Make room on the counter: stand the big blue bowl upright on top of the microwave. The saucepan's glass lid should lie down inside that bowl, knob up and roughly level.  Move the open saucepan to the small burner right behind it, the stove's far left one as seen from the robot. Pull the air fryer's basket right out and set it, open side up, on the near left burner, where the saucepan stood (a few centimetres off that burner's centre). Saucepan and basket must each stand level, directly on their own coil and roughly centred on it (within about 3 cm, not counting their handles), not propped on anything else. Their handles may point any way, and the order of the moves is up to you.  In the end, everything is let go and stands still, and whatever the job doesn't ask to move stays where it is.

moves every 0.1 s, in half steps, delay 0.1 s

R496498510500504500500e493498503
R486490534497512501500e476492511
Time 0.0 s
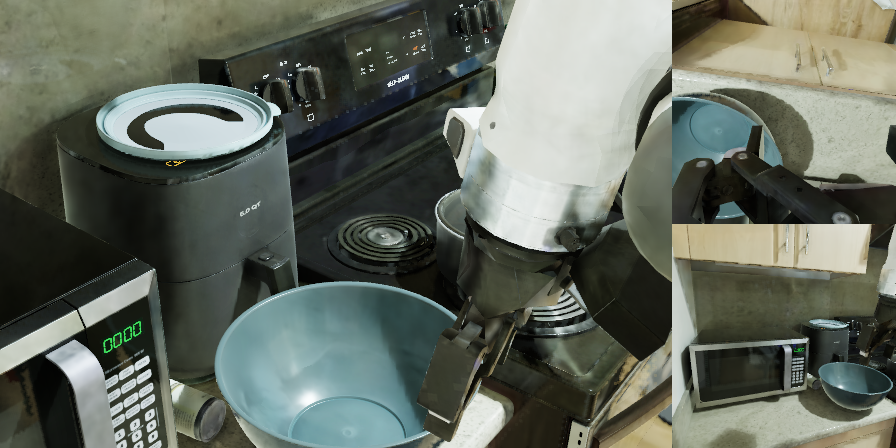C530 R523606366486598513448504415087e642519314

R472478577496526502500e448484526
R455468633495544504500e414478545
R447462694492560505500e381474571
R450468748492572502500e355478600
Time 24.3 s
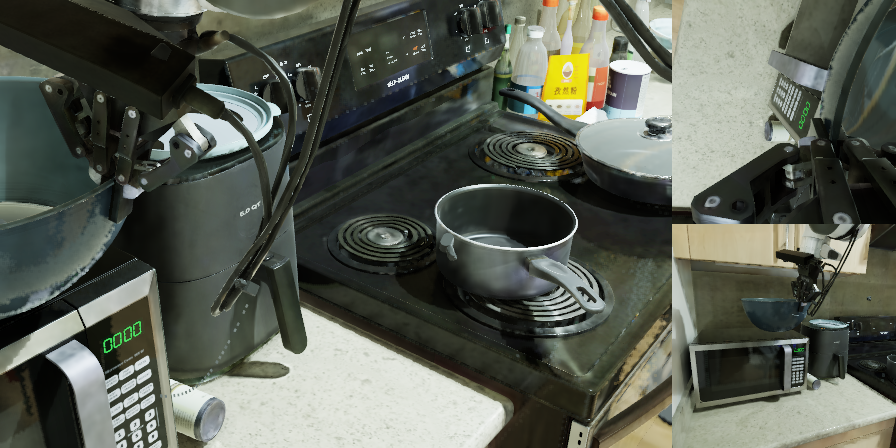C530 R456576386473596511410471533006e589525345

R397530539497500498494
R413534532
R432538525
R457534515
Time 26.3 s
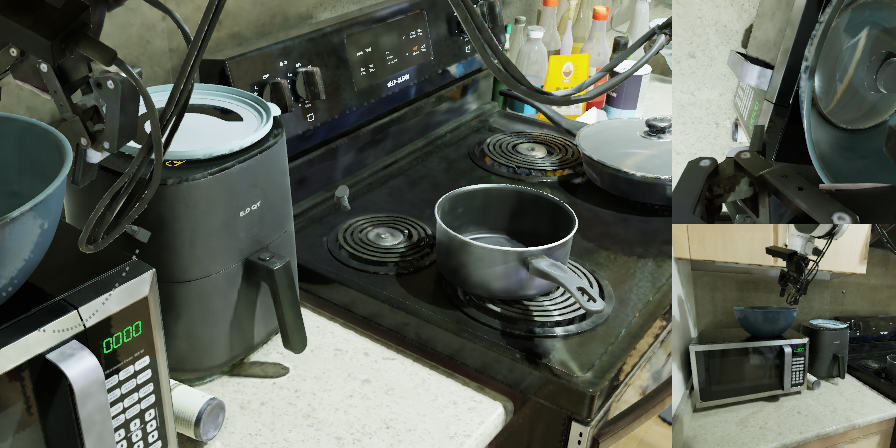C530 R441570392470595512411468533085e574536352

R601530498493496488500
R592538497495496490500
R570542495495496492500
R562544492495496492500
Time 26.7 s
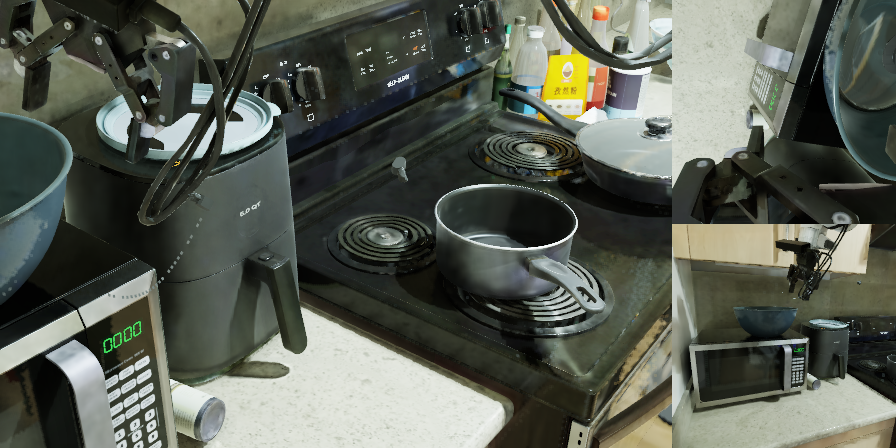C530 R452566394472595512411470534087e582529350

R555542492494496494500
R550542492494496494500
R548538495494494494500
R546538494494494494500
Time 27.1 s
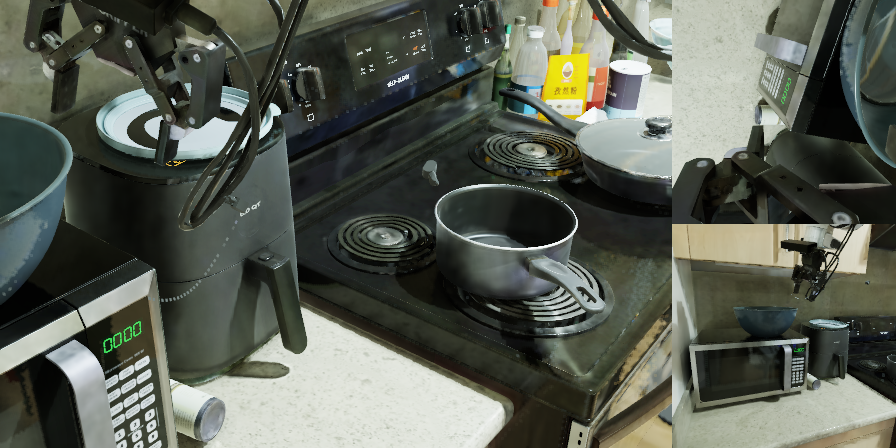C530 R457566394473595512411470534087e587526348

R544536495493496496500
R542536494495496497500
R538536493495496497500
R534536491495496497500
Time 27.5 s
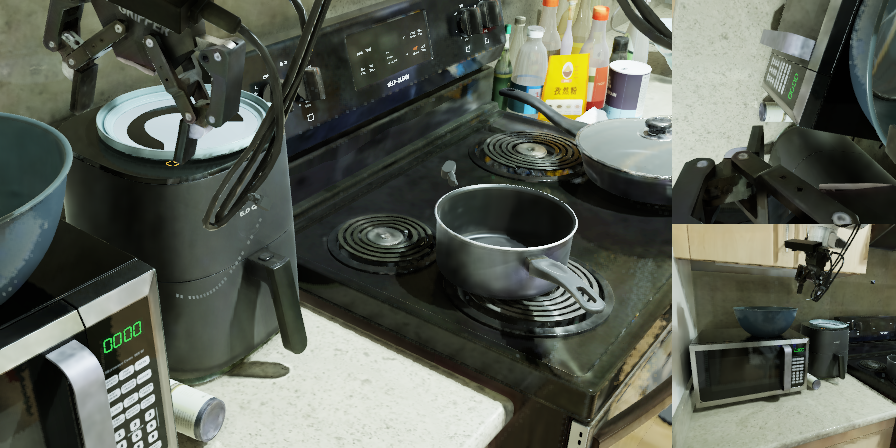C530 R460566394473595512411470534087e590524346

R528538489493496496500
R524538492493494496500
R521536492493494496500
R519536493493496496500
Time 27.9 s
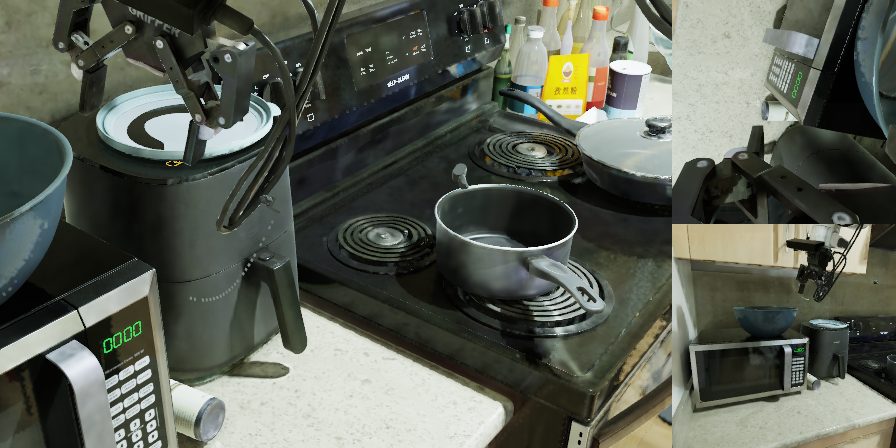C530 R462567394473595512411470534087e592524345

R519536493493496496500
R518532495496496495500
R513526494
R508516495
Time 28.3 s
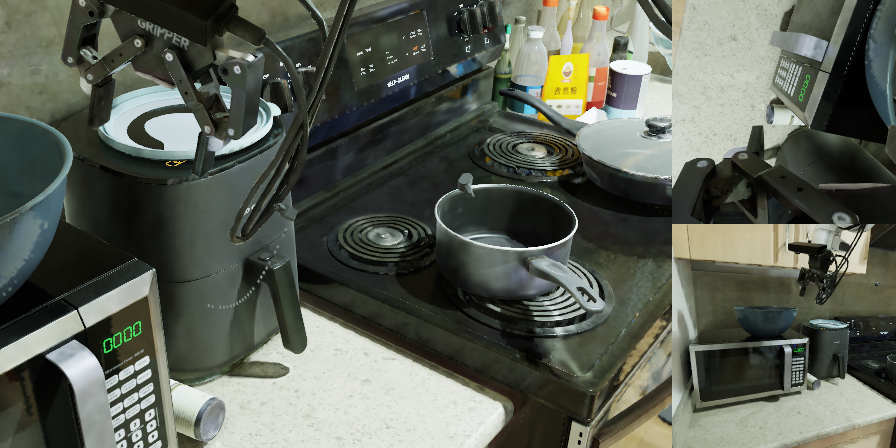C530 R463570394474596510410472533087e592523345

R503506495
hold
hold
hold
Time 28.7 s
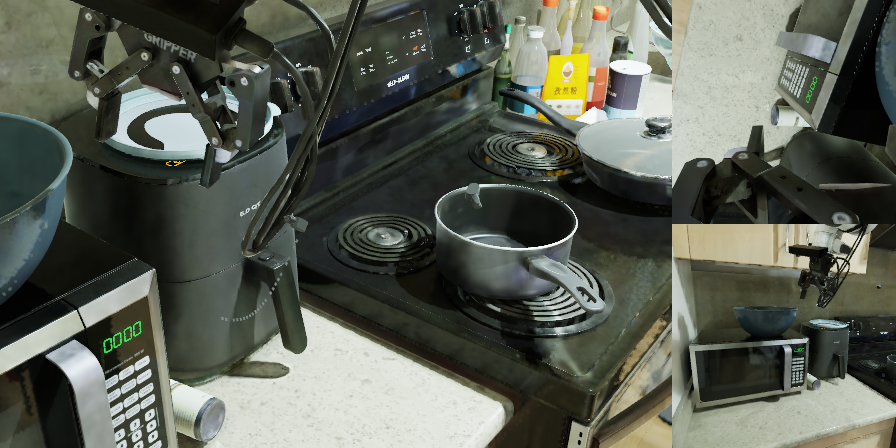C530 R464571393475596509409473533087e593523345

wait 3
R498502506e498502503
R501510520501496498500e496504507
R508520543502492497500e493506515
R514534571506486494500e488510523
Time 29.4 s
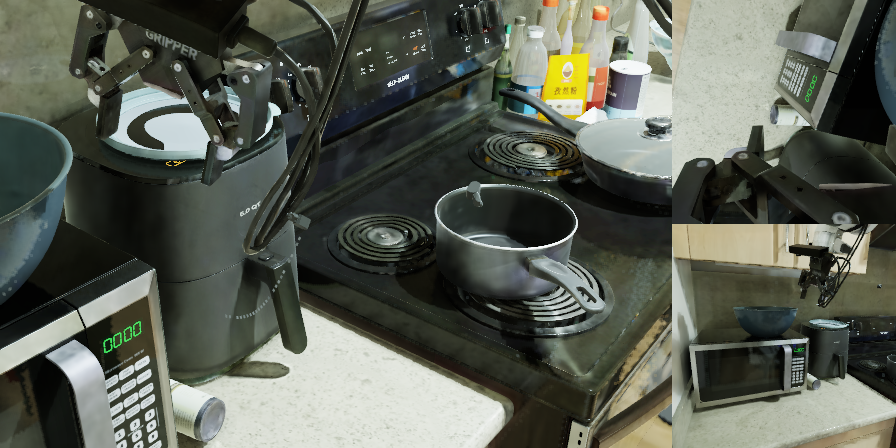C530 R465571394475596510409473531087e593523345

R523548598508482491500e484514532
R529562621510478488500e479518541
R538574638512472484500e475524546
R547582653515468481500e474528552
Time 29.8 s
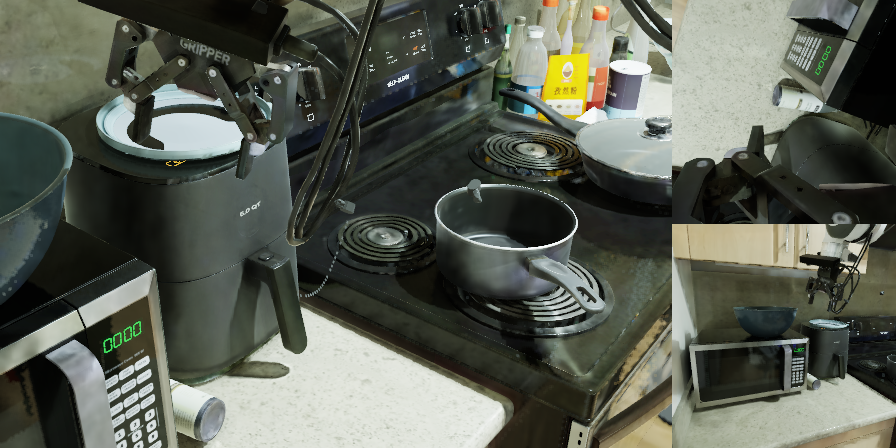C530 R470577407478597510405476522087e593524349

R559590664514464478500e473530557
R571594671515460476500e473534561
R580598675514458474500e473538564
R592600675513456473500e475540565
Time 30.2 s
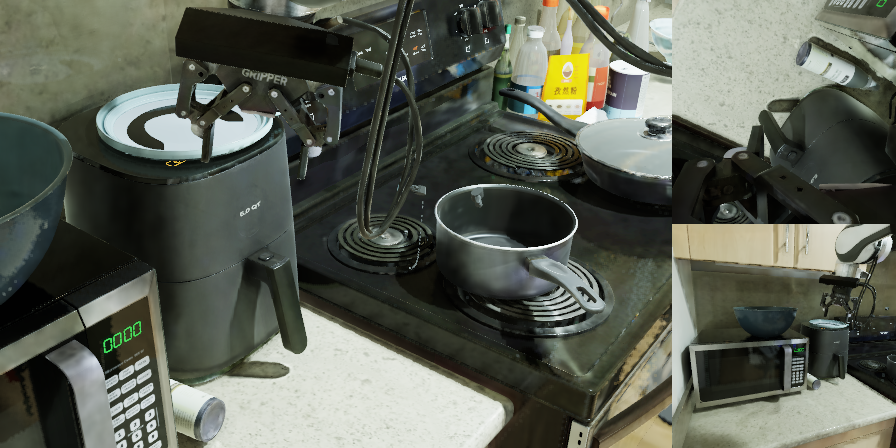C530 R479589428485598511402484506087e591526355

R600600671511454471500e477542566
R607600666509454470500e479546567
R613598658508452469500e481546566
R617594648506452468500e482548565
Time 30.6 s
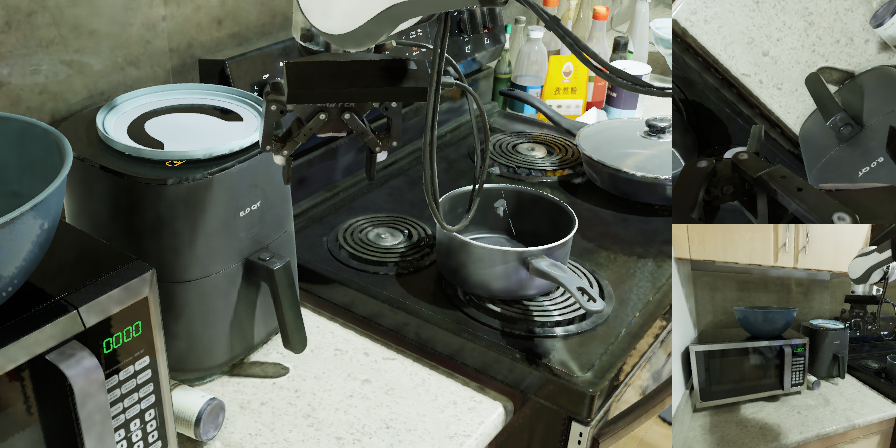C530 R499606455496599513402499481087e590531364

R617590636503454469500e485548564
R614582625503456469500e486548560
R609576612502458471500e489546555
R600566600501462472500e489544550
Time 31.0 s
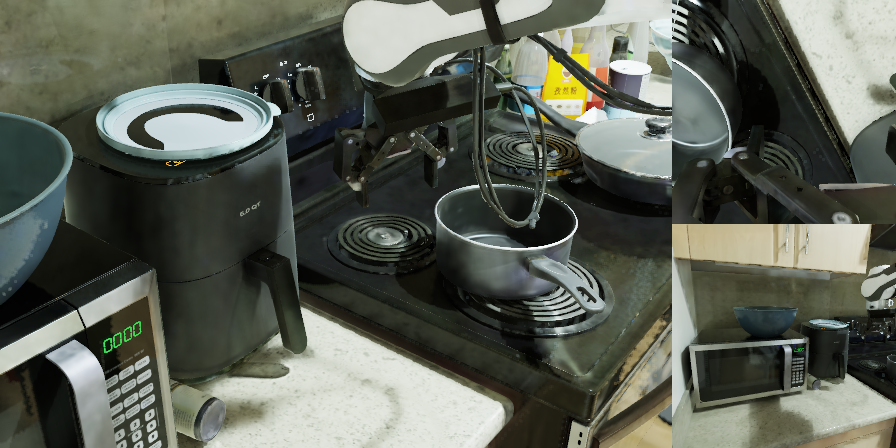C530 R520620474507599513409512460087e590536372

R588558585499466476500e491540544
R572546572500470478500e491536537
R555534559502476482500e489532531
R533522545502482485500e490526522
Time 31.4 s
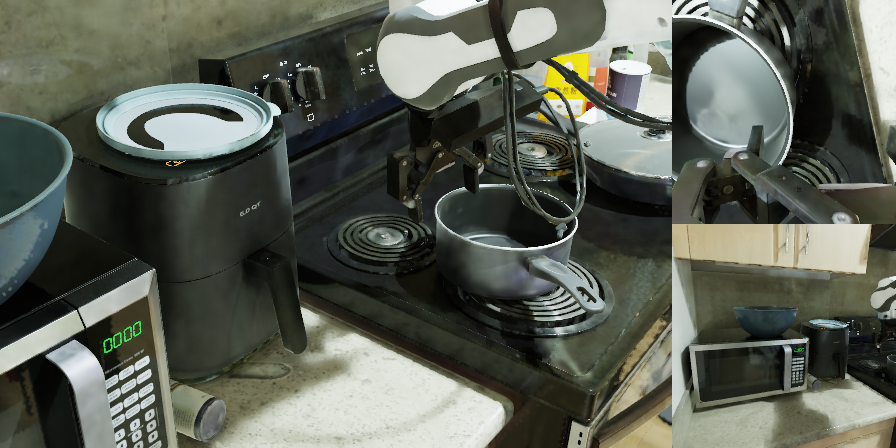C530 R535629484515598512418519446087e590540378

R513510532504488490500e488520516
R499504523504492493500
R494500520504496493500
R493500519504496493500
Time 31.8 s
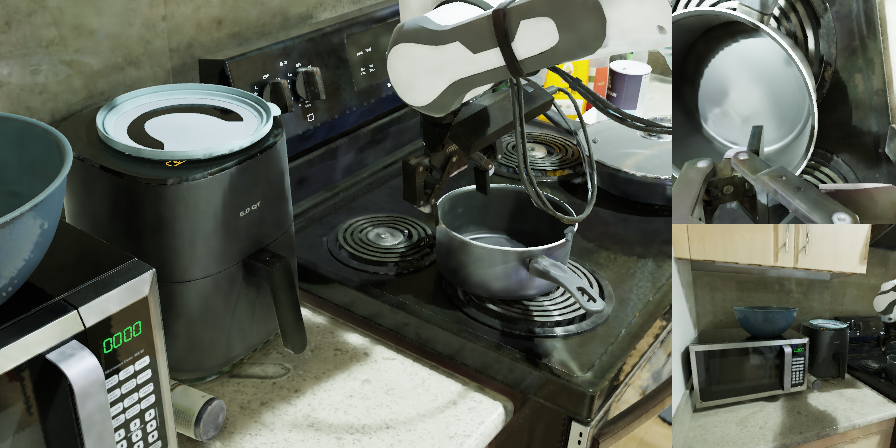C530 R539632487517598512421520442087e590541379

R493500519504498493500
R494502517504498493500
R496502514504498493500
R497502508503498495500
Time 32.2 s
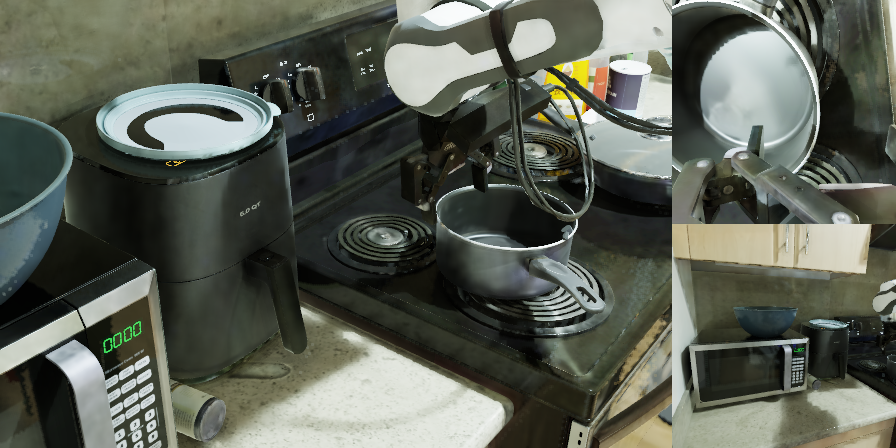C530 R538631488517598513422522441087e590542380

hold
hold
R503496499
R504496498
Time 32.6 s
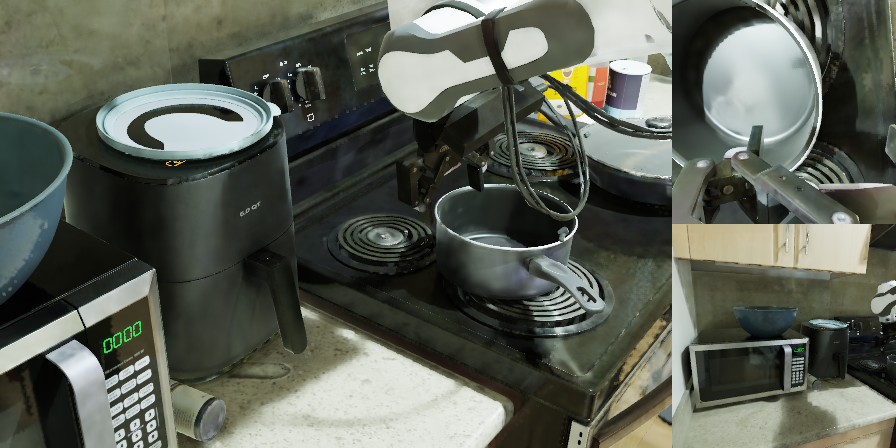C530 R538632490519597515423524441087e589543380

R503498495
R503500495
R500500496
R500500496
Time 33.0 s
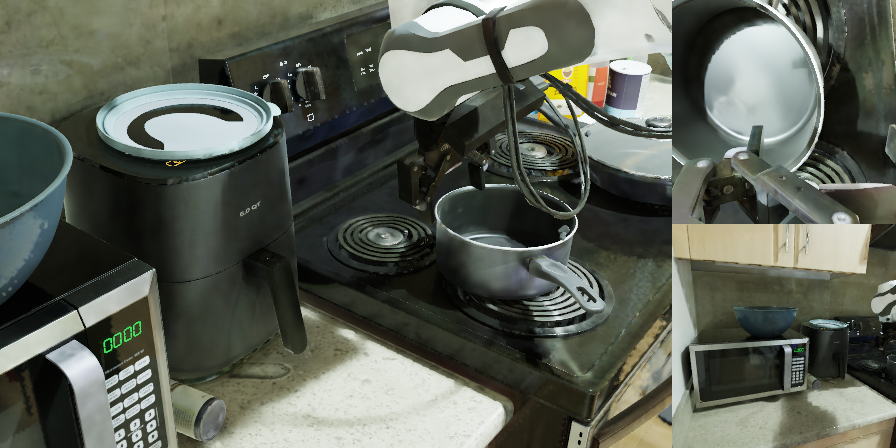C530 R538632490519597514423524441087e589543380

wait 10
R504520500
R511540502
R513560506500500500496
R513572513
R512578522503500502479
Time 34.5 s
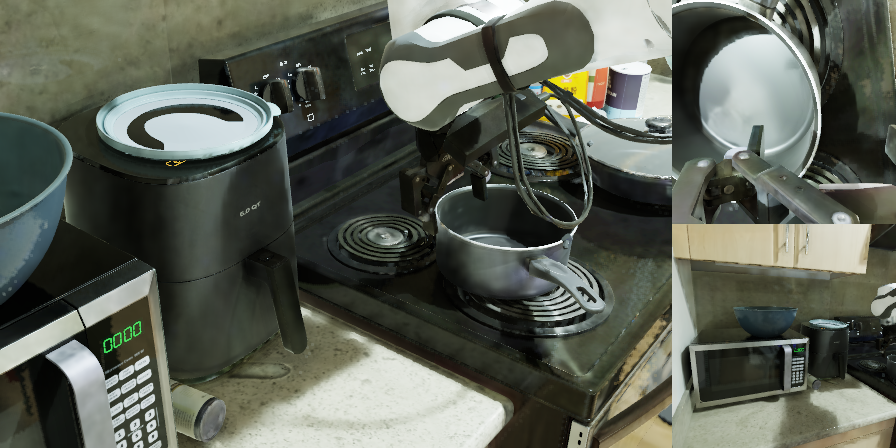C530 R539636488520597513423523441084e589543380

R512578526503500502483
R510558525503500502486
R507540523
R502524523505500503500
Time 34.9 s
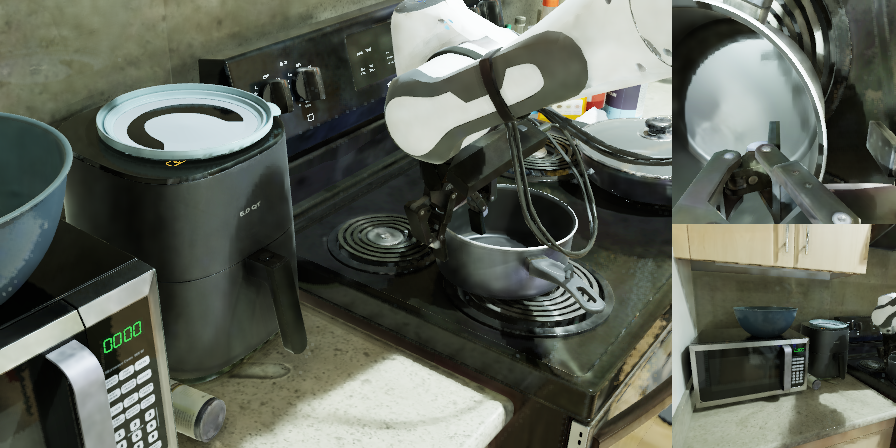C530 R541646489520597512423523441065e588546383

R500514522505498503500
R501510520505498503500
R501510520505498503460
R503512518505498503460
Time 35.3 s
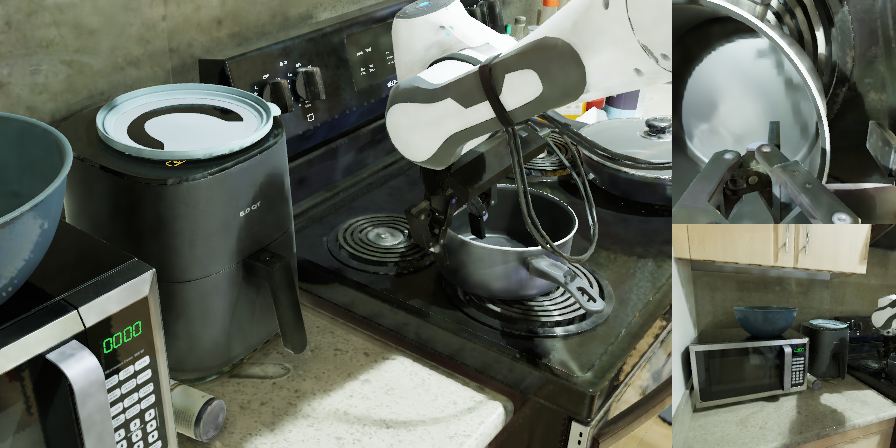C530 R541647489520597512423523441064e588547383

R501512517505498503460
R501512517503498502460
R503510514503500502460
R502508511503500499468
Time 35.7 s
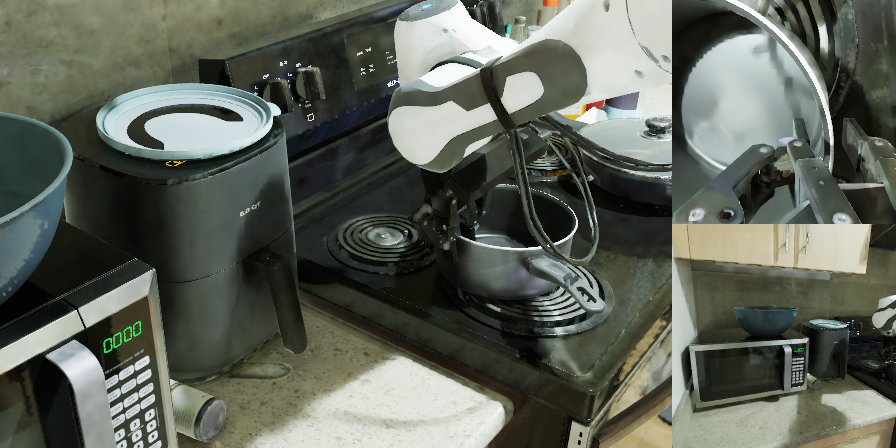C530 R541648490519597513422523441026e588547383

R500504507503500499479
R499502502500500500488
R496494500500500500489
R496486500500500500489
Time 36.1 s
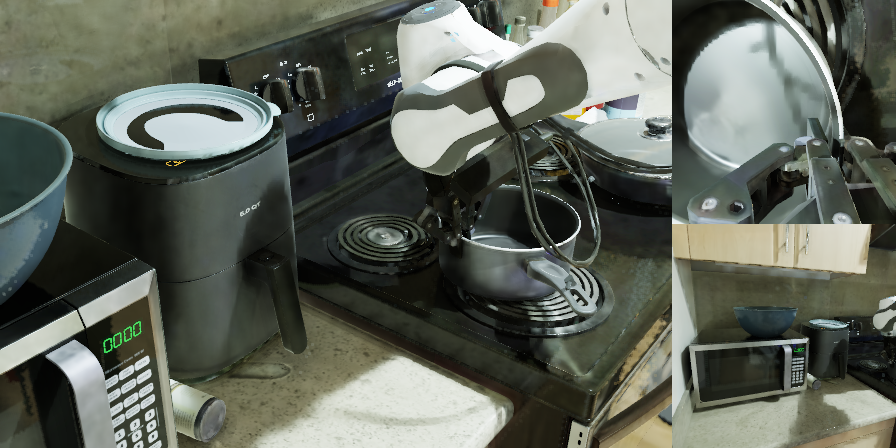C530 R542648491519597514422524442011e588547384

R496464500
R496442500
R496442500
R497444498
R499450494
R501454491
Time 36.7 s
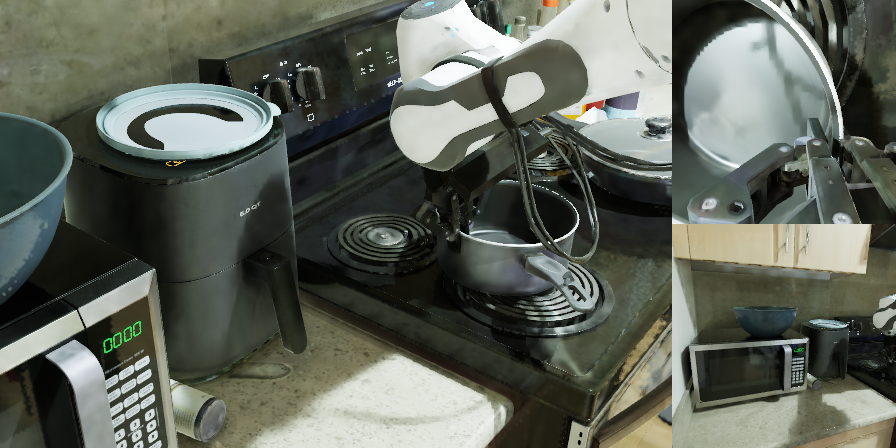C530 R541647492518597515422524442011e588547384

R501456491
R501456491
R500460493
R499472494
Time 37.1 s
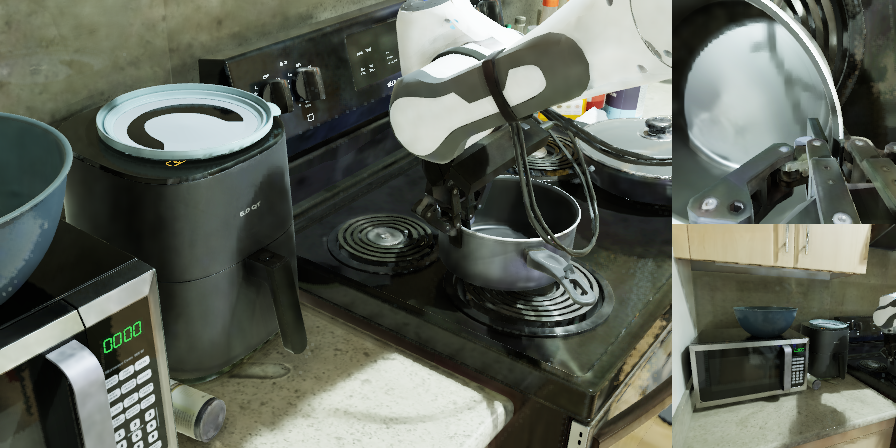C530 R541644492519597515422524442011e588546383

R499488494
hold
R500510500
R500512500
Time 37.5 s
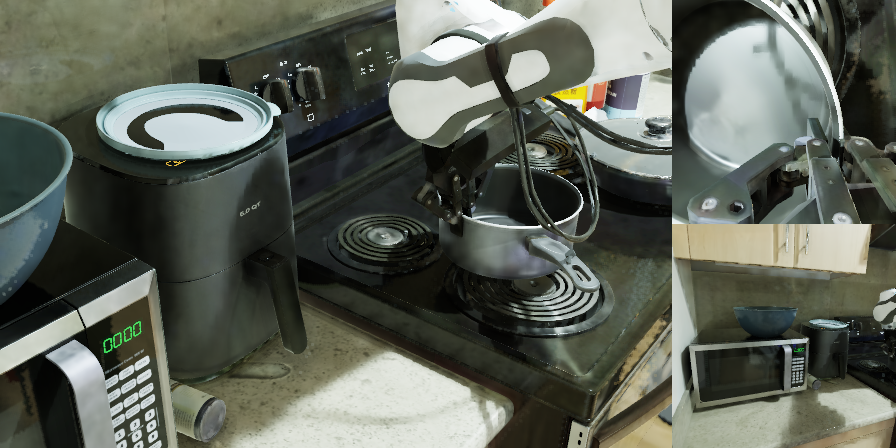C530 R541640491519597514422524442011e589545382

R500510500
R499510502
R501508503
R500504504
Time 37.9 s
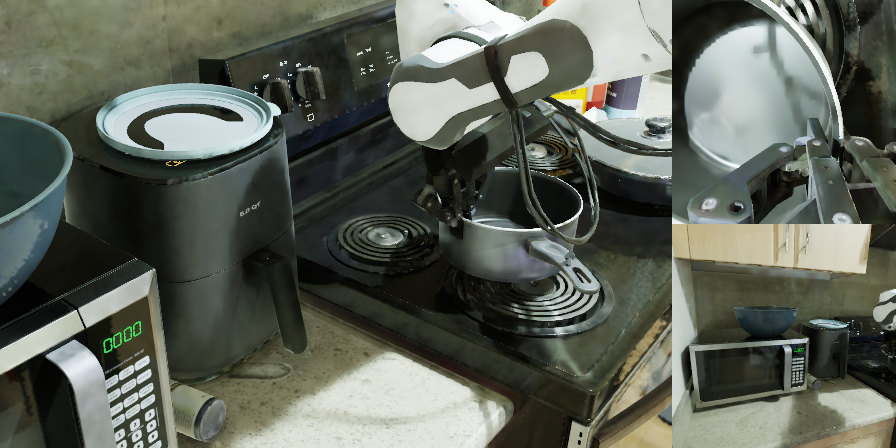C530 R541641491519597514423524441011e589545382

R500502504
R500498504
R500498504
R500498504
R486496507502484501490
R472494511503468502490
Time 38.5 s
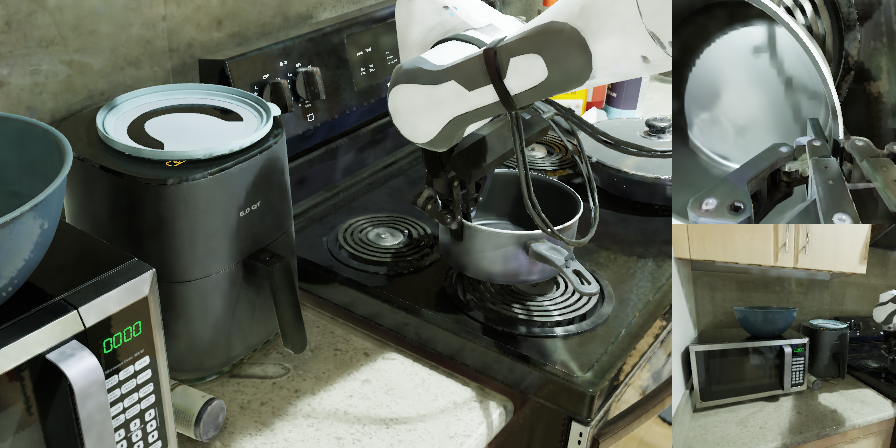C530 R541641491519597514423524441011e589545382

R464494512503456502490
R459494512502450501490
R464496512503448499490
R468498513503448499490
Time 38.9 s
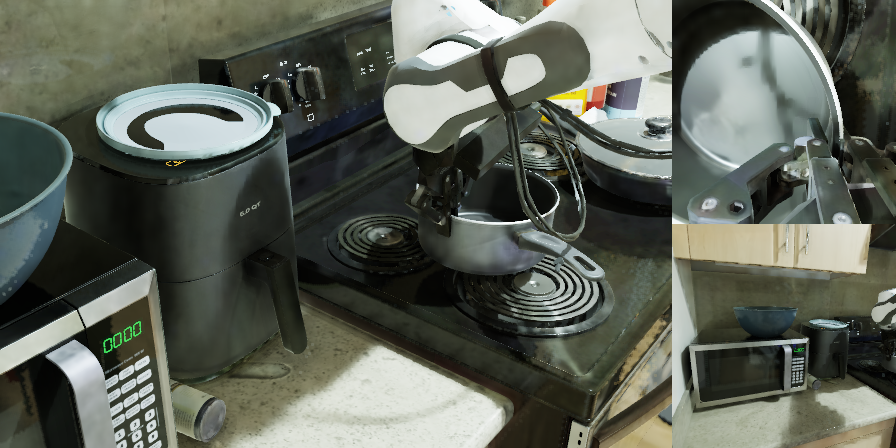C530 R536640492515597518436523426011e589545382

R475500517503448499490
R478500519504448498490
R482500521504446498490
R483500523504446498490
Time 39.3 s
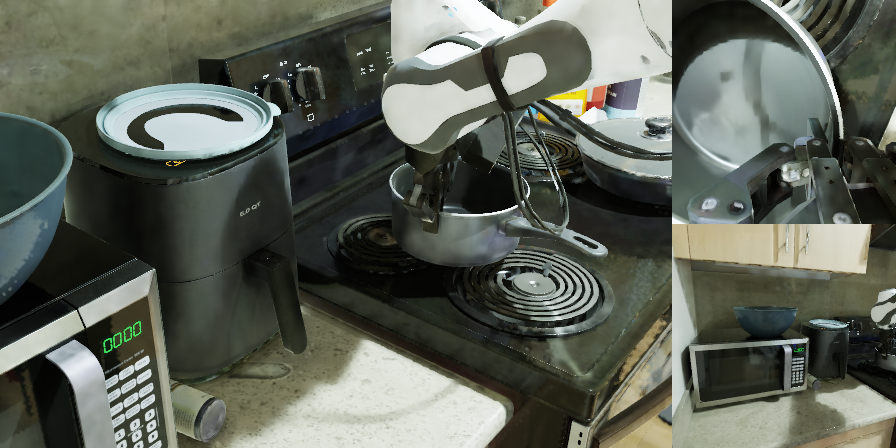C530 R531640494509597521458522412011e589546383

R485500524504446498490
R486500526504446498490
R489500529503446499490
R488500530504446500490
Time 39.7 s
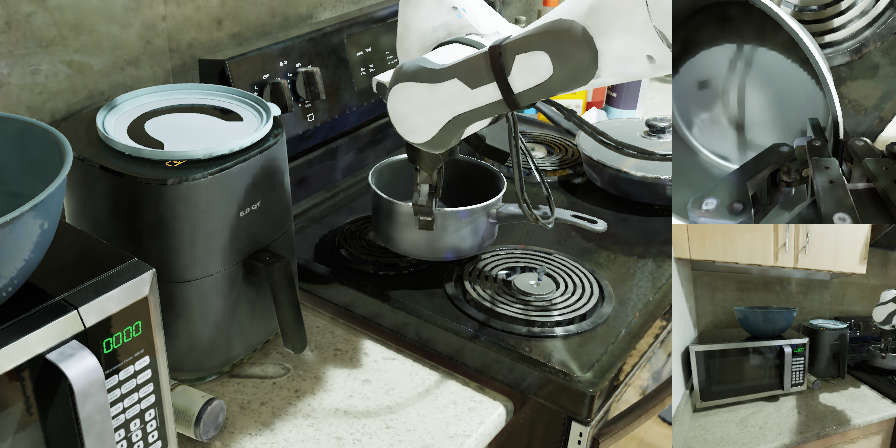C530 R530640496503598522483522404011e591546385

R490500534504446500490
R489500536504448500490
R490500538503448502490
R489500540503448502490
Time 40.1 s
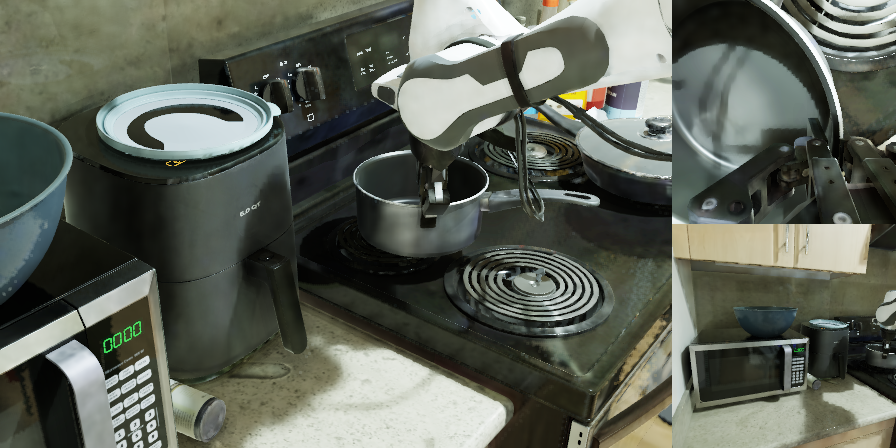C530 R530641499498598522510522403011e594547387

R489502543504446505490
R489502543504448505490
R491504544503448507490
R491504544503448507490
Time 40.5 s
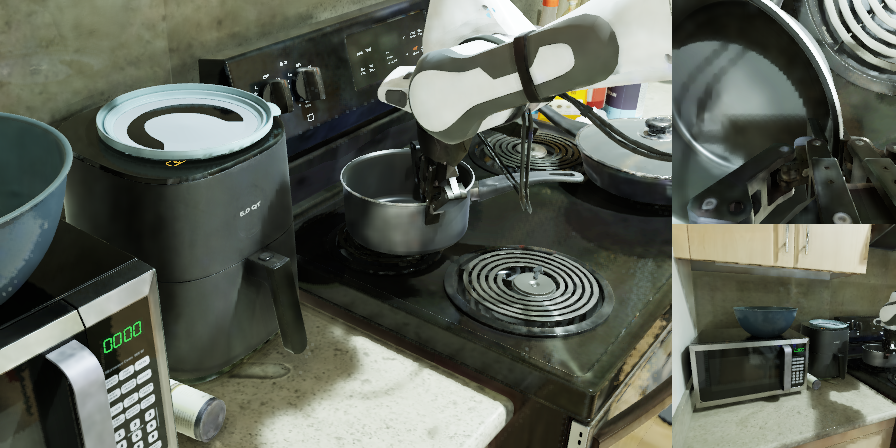C530 R531641502494598521533522408011e597549390

R492504542500448507490
R493504541500448507490
R496506540498448506490
R500506538498450506490
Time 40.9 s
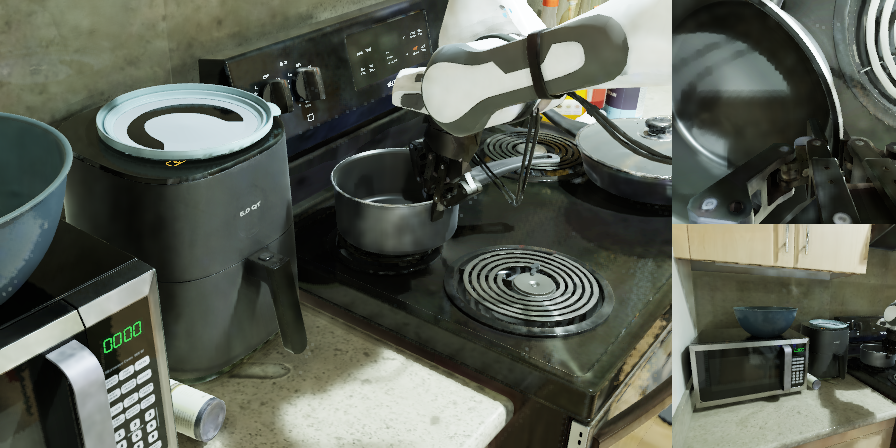C530 R533643508488597519559522423011e600554395

R493502529497464508490
R488508519497480508490
R482512510497492508490
R479514503498496506490
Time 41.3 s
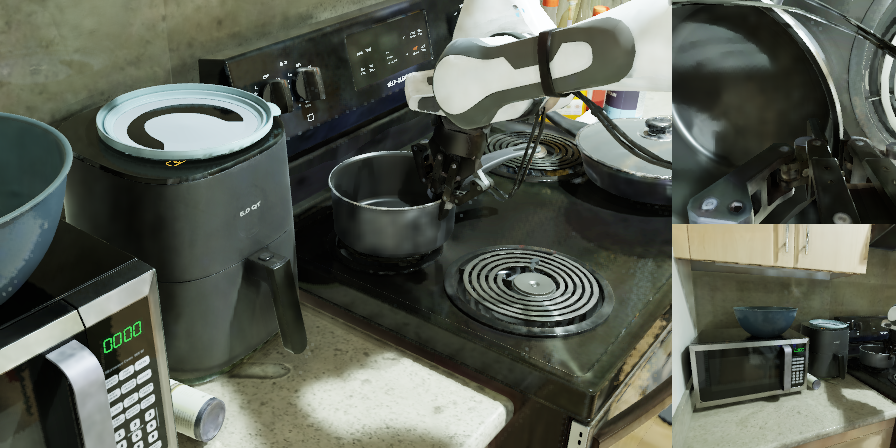C530 R536645512485597516572522434011e602558398

R477514502498498506490
R481512504498500506490
R482512505498500506490
R482514505498500506490
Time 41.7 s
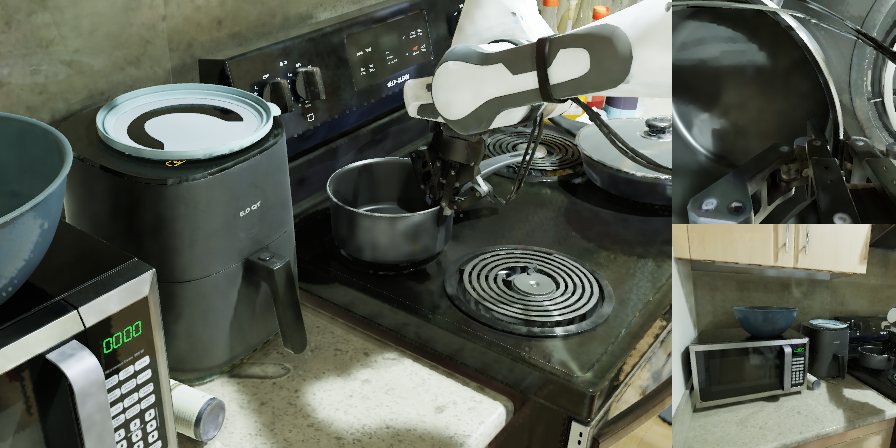C530 R535647511484598515573522435011e602559399

R482518505498502506490
R483516504498502506490
R483516504
R485516502
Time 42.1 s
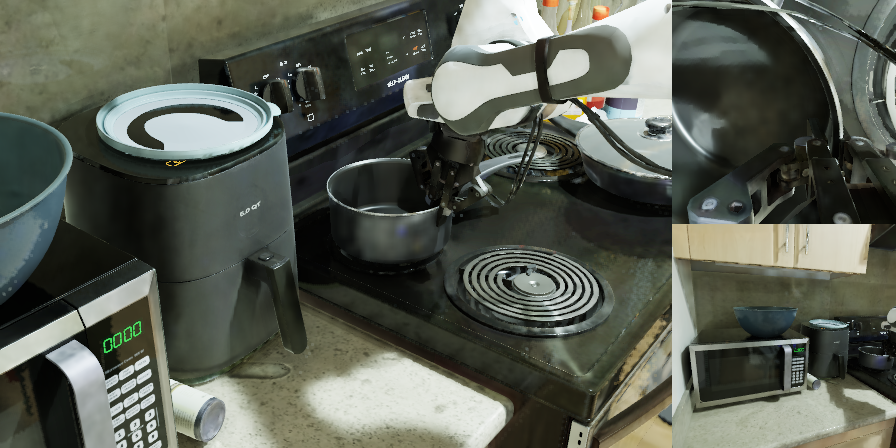C530 R535647512484597515573522435011e602560399

R485516502
R485516502
R485516502
R485514502
R488512500
R491512499
R492512497
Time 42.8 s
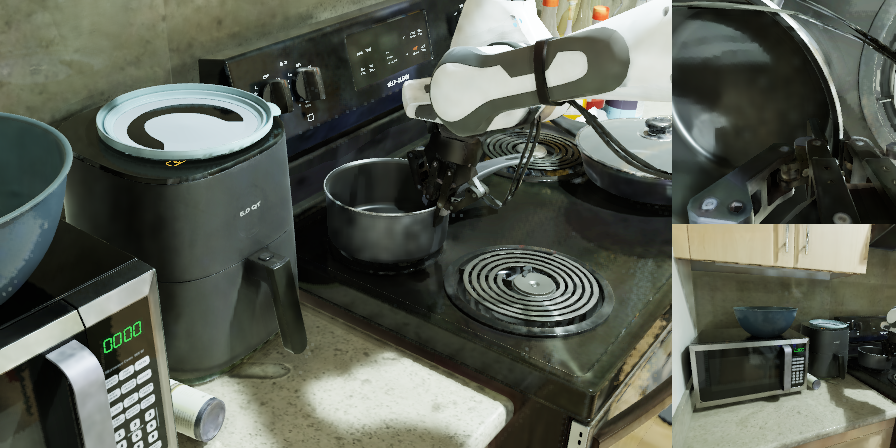C530 R534648512483597516572524435011e602561400

R495512497
R495512497
R496512495
R496512495499500502540
R496510495499500502540
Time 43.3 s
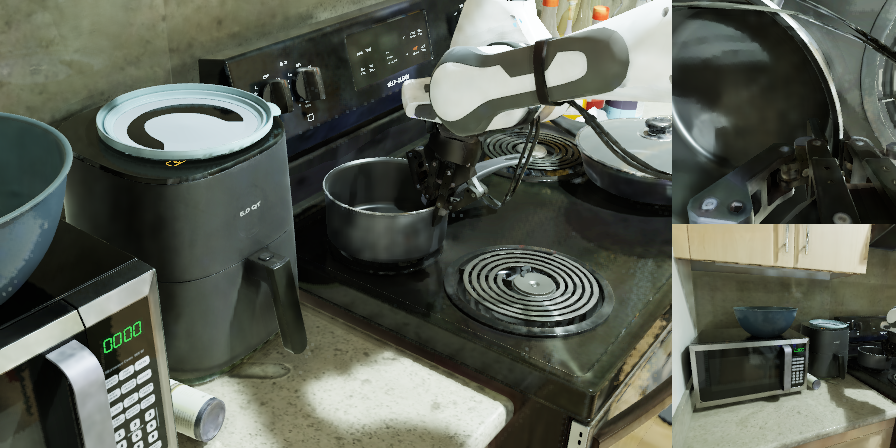C530 R533648513482597516572524435011e602561400

R499506494499500502540
R505494496498500499540
R517442492499500497540
R526394486501500498540
